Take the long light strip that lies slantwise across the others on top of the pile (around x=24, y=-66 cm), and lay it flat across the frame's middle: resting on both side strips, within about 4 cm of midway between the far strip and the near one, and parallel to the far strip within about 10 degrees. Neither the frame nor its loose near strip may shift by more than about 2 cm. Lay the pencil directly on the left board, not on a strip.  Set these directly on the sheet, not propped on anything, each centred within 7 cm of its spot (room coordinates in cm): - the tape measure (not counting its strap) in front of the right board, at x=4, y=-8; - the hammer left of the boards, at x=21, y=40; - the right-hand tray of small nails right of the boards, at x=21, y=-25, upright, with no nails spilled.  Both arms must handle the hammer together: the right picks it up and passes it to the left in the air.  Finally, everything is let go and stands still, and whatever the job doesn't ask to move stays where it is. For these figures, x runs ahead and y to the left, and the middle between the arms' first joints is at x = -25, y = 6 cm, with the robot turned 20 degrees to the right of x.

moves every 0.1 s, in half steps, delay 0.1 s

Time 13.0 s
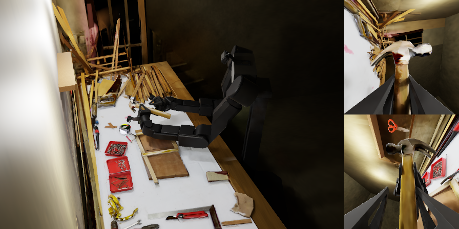C534 R462757647427480435473596500059e574779687 L451756654472474592521404480025e539770586

R516510513 L497492500
R528512526 L497492500
R554518557504502499500 L503496482493498501490
R568518581506504501500e575508568 L510502464487496500490
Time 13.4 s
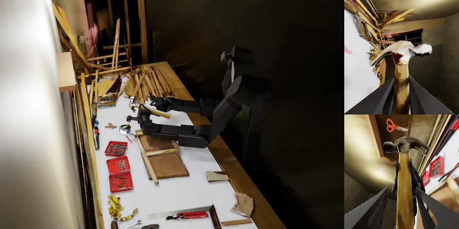C534 R465760649427481434475597500059e577780689 L451756654472475592521404480025e539770585

R562514602517508499500e569502586 L523512423474492500490e534518418
R548514605533508496500 L529534387462488494490e546520388
R524496616547514498500 L541540359452486498490
R510494633559518494500 L543530362452486498490
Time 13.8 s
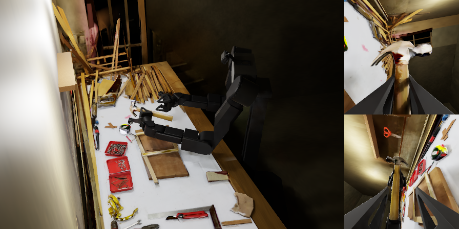C534 R475766671422498438481596521059e589778706 L455760637465499594516401505025e545772570

R504490646563516493500 L544514367454488501490
R502486642565516494500 L541508362453486502490
R495482637563516495495 L541518359452486498490
R497484633562516494495 L546524360451486496490
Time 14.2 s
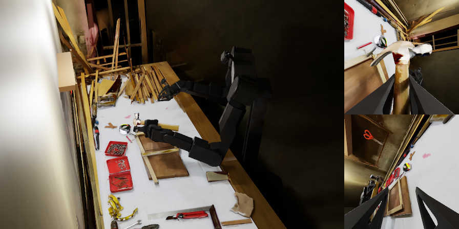C534 R475769700416531455495578563058e591771725 L462764612458530586512408538025e554770549

R497490636563516493495e499450575 L544526360451486496490
R497492633563514493500e498448571 L545522361452488495490e551462407
R496496632559516491500 L542524361449486495490e551458413
R498506641563518485500 L543522362452486495490
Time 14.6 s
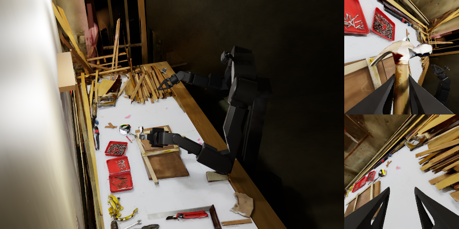C534 R475768729415551485509541591053e591761740 L470769586452558566504426567025e563763531

R497508631557516488500 L545524358451486493490
R496508616550514488500 L544526354448484493490
R499510585537512488500 L544524357450486492490
R501504558525508493500 L545524361451486490490
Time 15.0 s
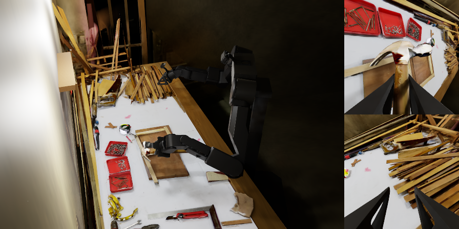C534 R474769750419557512520508598053e590753749 L477773564451576542495449586025e571754518

R499502527513502497500 L543522355450484492490
R500500510 L545522356450486492490
R499496506 L543530362451488490490
R501496504 L541540369454486491490
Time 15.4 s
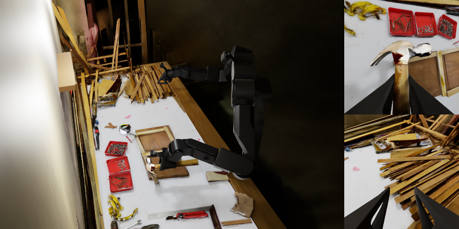C534 R474770755420558518522501597053e589750751 L485779536452587507485484598025e579742507

R499496506 L530560407470488491490
R501496504 L522574438482492491490
R501496504 L515582465491496495490
L517588473495496494490e513532520
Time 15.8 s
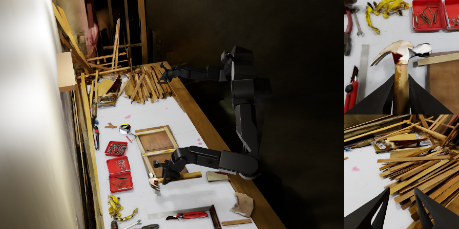C534 R474770755421558518523500597053e589750751 L487789525451587493481498598025e583740505

L519578479498496491490
L518562478499494493490
L514538476496494495490
L511528476495496497490
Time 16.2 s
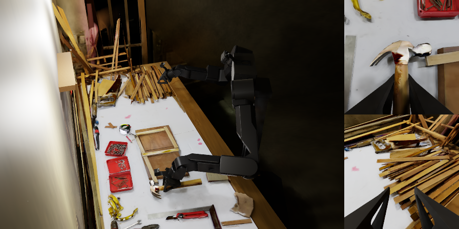C534 R474770756421558518523500597053e590750751 L488800525454588494481497598025e584745508

L509518480495498497490
L511514481496496495490
L508506481495496497490
L508504481495498497490
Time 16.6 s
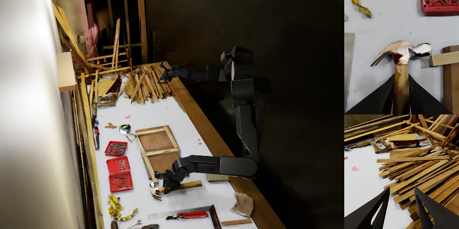C534 R474770756421558518523500597053e590750751 L489802524454589493480498598025e584745509

L505504483
L503504482
L504504486
L504502489
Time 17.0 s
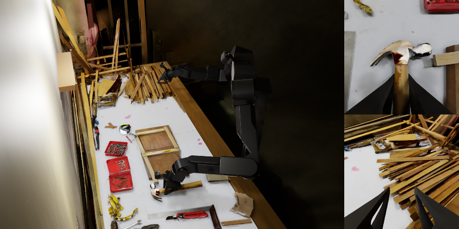C534 R474770756421558518523500597053e590750751 L489803524455589492480499598025e584745509

L502500493
L504500492
L503500495
L503500495
L502500496
L502498496
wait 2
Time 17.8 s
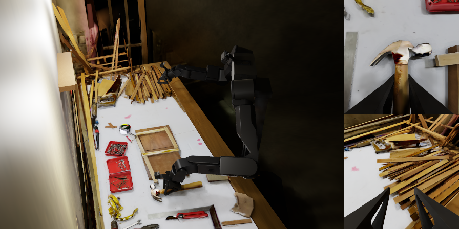C534 R474770756421558518523500597053e590750751 L489803523455589491480500598025e584745508

hold
hold
L498500501501500502525
L498500501501500502525
L500500500500498500522
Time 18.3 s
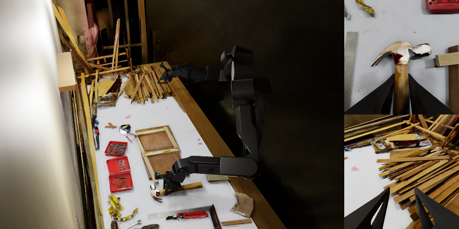C534 R474770756421558518523500597053e590750751 L489802522454588491479500598045e584745508

L503504503502500499505
L502506506
L503506503
L503506503
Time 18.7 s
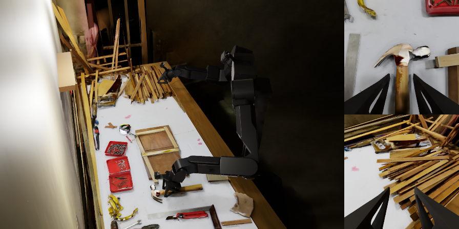C534 R474770756421558518523500597053e590750751 L489802522454588491480500598049e584744508

L503486503
L501468502
L498432504
L496408501
L484408528498506504500
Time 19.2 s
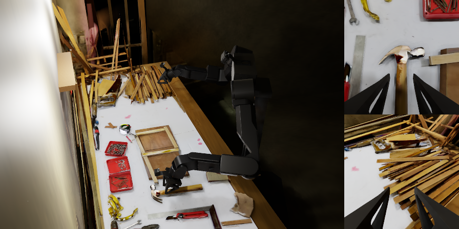C534 R474770756421558518523500597053e590750751 L489794523456589491479499598049e583742507

L475420551499508506500
L459446592501514507508
L448464614499516508508
L447484632504518505510
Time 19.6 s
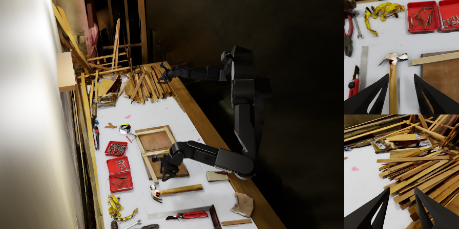C534 R474770756421558518523500597053e590750751 L483780535454588490484502599056e574742508

L449498644507518502506
L451500640505516503509
L448496637504516505506
L450498635503516503508
